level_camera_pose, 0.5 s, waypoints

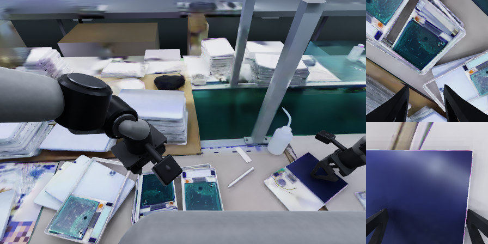R 488 570 324, -26 95 16, 86 15 49, 89. L -90 393 234, -1 100 1, -71 0 -71, 40. Base. Camera 600, 0 71 70, 100 0 0
R622642331474595516586515549089 L477598309499600501429500429040 B500500500

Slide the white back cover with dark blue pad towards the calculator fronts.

R613642325475595516586514549089 L477598309500600501429501430040
